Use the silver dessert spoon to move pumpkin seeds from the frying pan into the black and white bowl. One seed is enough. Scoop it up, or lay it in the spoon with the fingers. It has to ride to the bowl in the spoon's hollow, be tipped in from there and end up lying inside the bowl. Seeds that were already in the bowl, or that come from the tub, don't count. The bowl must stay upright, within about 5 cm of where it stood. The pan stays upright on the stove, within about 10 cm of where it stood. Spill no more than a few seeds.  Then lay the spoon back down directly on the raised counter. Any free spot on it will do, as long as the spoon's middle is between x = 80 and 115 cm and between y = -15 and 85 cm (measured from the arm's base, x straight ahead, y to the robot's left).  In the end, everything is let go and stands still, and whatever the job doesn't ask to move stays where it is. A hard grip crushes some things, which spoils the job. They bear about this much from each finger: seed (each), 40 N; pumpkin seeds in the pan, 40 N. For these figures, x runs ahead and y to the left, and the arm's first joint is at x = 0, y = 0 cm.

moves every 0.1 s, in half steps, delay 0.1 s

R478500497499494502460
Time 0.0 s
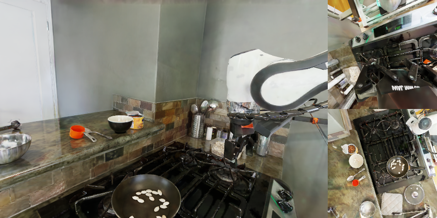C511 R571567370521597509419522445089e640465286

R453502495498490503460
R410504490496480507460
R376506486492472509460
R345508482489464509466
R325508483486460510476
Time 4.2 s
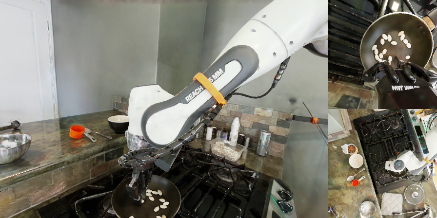C511 R490596356501600497466498406030e586469327

R504508505505502503500
R504508505505502503500
R505508503506502502500
R506508502506502502500
R509508501
R507508500
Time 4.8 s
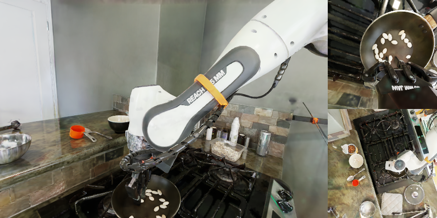C511 R489596357500600499467499406030e587469326

R508506498
R508506498
R508506498
R508506498
R508506498
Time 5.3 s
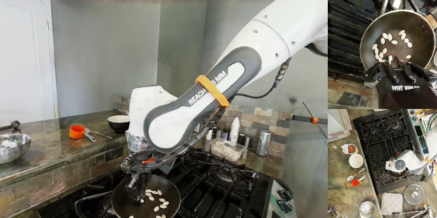C511 R489596357499600500466500406030e587469326

R508506498
R508506498501502498470
R508506498501502498470
R508506498499502497474
R508506496499502497484
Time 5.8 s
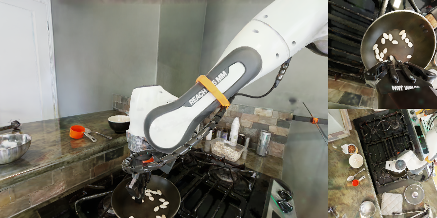C511 R489596357499600500466500406012e587469326

R508502496499502497488
R508502496499502497488
R508502496499502497488
R508502496
R508502496
R508502496
R508502496
R508478496
R508452496500500500490
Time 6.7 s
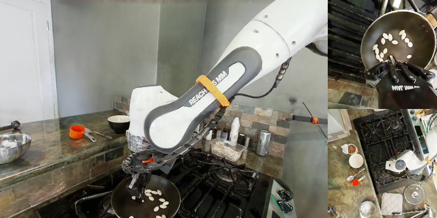C511 R489596357499600500465500406012e588468326

R499410504502500504490
R489366512503500509490
R459340535505500518490
R435328557506500523490
R408342578507498529490
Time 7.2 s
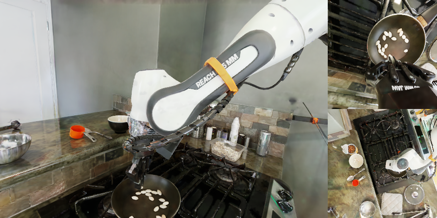C511 R485579361492600505464502407012e592466323

R394360592507496532490
R380380602506494533490
R368392609507494536490
R354412616507494536490
R345426622507492536490
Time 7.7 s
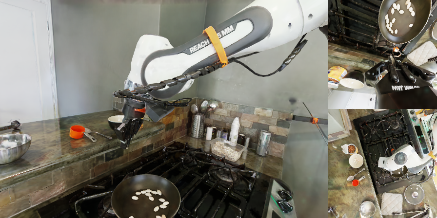C511 R468557379473595513462502407012e591467326

R337446626507492536490
R332460633508492534490
R330476636507494532490
R329486638507494532490
R335492632509494530490
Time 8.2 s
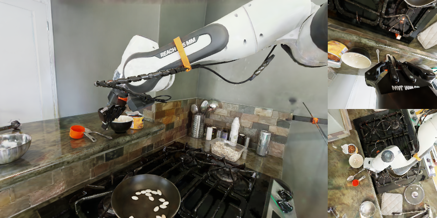C511 R443552400456588519463501407012e578478337

R344494626510492528490
R367490608508492524490
R387486592507494522490
R418480563506494516490
R444478537504494512490
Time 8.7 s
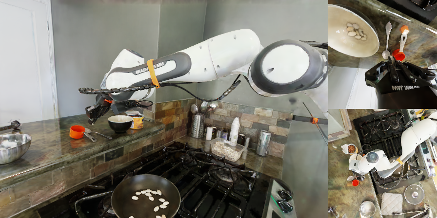C511 R424555417446581522462500407012e565495347

R463476519503492507490
R476474508502492504490
R482474505501492503490
R488478504502494501490
R491482503
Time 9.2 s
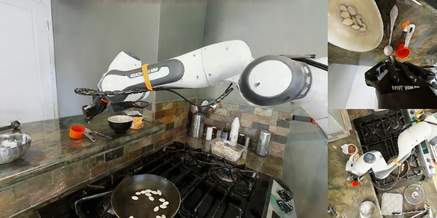C511 R420553419443579522464500407012e562501349

R494486501
R497492501
hold
hold
hold
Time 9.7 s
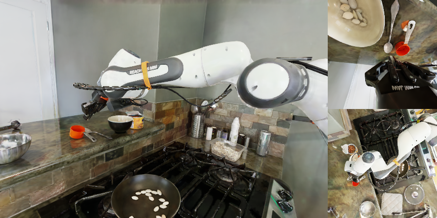C511 R419551419442579521465500406012e561502349

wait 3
R496518507
R489536512
R484554516503500499490
R479564520
R482556516
R483542515
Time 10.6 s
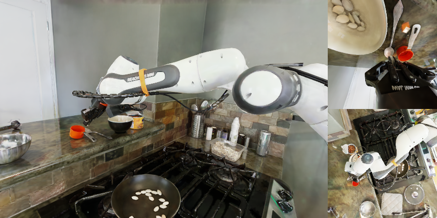C511 R418561420444580520466500406012e559506350

R487520513505502503490
R489504512507502504490
R490494510507502504490
R490492510507502504490
R493492510507502504490
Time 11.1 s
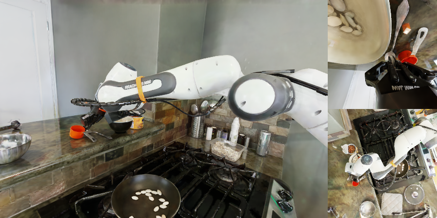C511 R418564421444580521466500406012e558510350

R493494510505502503490
R494498508
R497500508
R498500506
hold
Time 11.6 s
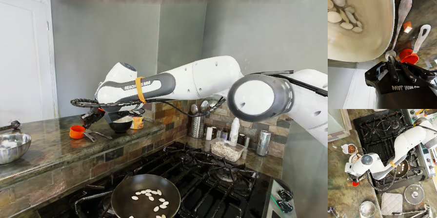C511 R417563422443579522466502406012e557510350

hold
hold
hold
hold
hold
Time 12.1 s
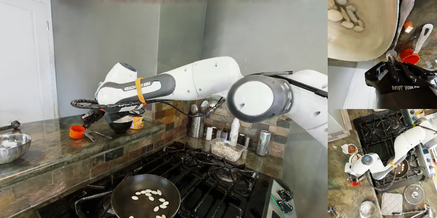C511 R417563422443579523465502406012e557511350

hold
R501502498500500500514
R501502498500500500511
R501502498500500500511
hold
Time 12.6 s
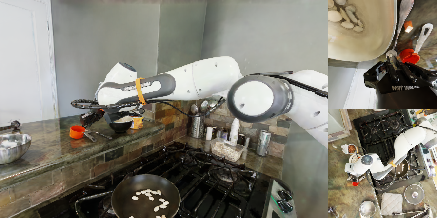C511 R417563422443579523465502406022e557511350

hold
hold
hold
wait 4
R513496495502500489500
R526492491506502480500
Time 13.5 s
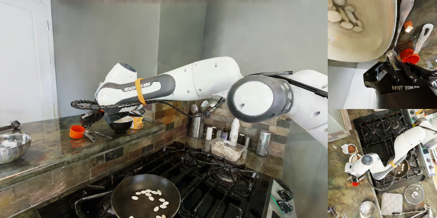C511 R417564422443579523465503406023e557510350

R546490483511504466500
R560486476511506455500
R564488473513506453500
R562494477510506456500
R546506485507504468500
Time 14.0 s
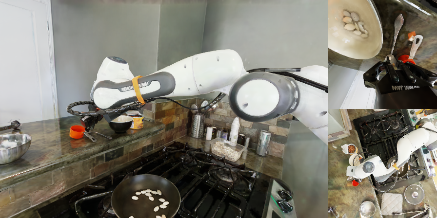C511 R424564419462587531465518408023e556508346

R532518495503502481500
R522514500501502488500
R517510500498502492500
R514506497497502493500
R511504495499502494500
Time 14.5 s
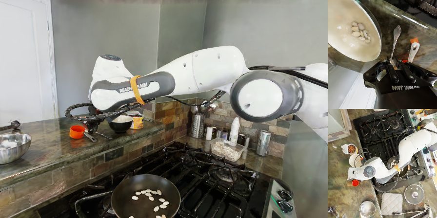C511 R427566419468588534466522409023e556507344

R509502494499500494500
R509502494499500494500
R507502493
R506498495
R504496498
R504496498
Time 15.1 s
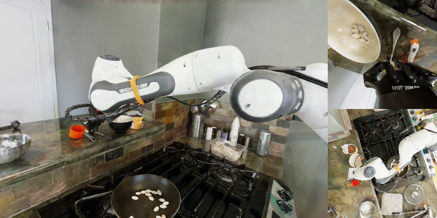C511 R428567418470589534466523409023e556507344

R503496499
hold
hold
hold
hold
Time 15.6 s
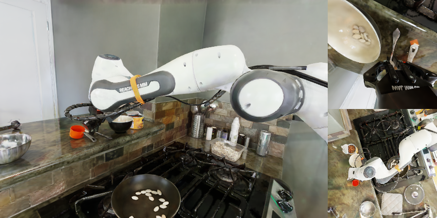C511 R428566418470589533466523409023e556506344

hold
hold
hold
R500500500500500500477
R500500500500500500477
R500500500500500500481
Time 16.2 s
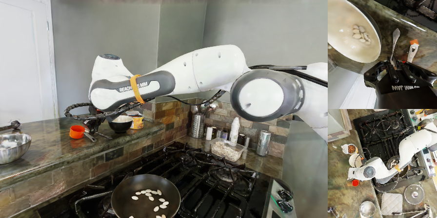C511 R428566418470589534466523409009e556506344

R498500499500500500491
R498502499500500500495
R498502499500500500495
R500500500500500500495
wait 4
R501480498
R503460499
R516426494498500496495
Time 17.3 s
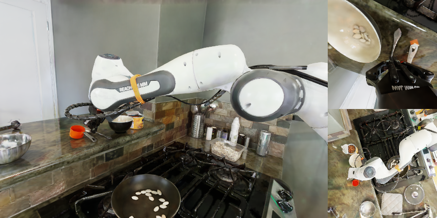C511 R428565418470589534466523409006e556505343

R528400487497500493495
R556380485495502487495
R577370482492502483495
R609402504491502482495
R630436526491502482495
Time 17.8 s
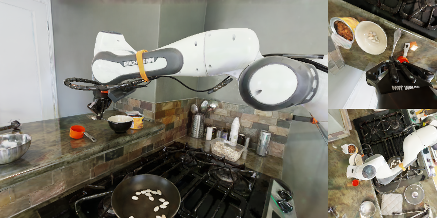C511 R439545417479592533464524410006e560498342

R636474542490502483495
R635500543488502485495
R611510529489500488495
R589510515490498490495
R554508495492496494495
